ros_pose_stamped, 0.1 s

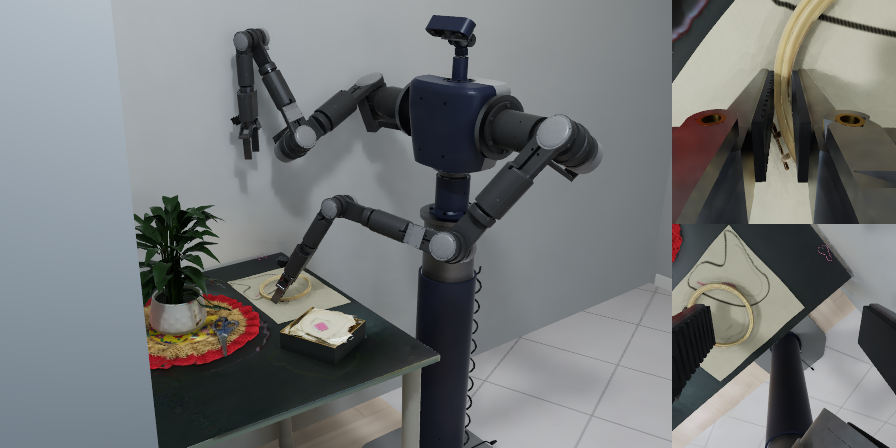R 459 -391 380, -5 0 -100, -68 -73 3, 73. L 520 -151 20, 28 -41 -87, -82 -58 0, 9. Camera 1374 1420 893, -52 -78 -34, -83 56 0
right_pose: {position: {x: 0.4593, y: -0.3909, z: 0.3801}, orientation: {x: 0.930, y: -0.368, z: -0.020, w: 0.011}}
right_gripper: {position: 0.0732}
left_pose: {position: {x: 0.5196, y: -0.1509, z: 0.0204}, orientation: {x: 0.858, y: -0.444, z: 0.229, w: 0.121}}
left_gripper: {position: 0.0095}

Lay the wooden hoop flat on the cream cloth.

left_pose: {position: {x: 0.5196, y: -0.1510, z: 0.0204}, orientation: {x: 0.858, y: -0.444, z: 0.228, w: 0.120}}
left_gripper: {position: 0.0000}
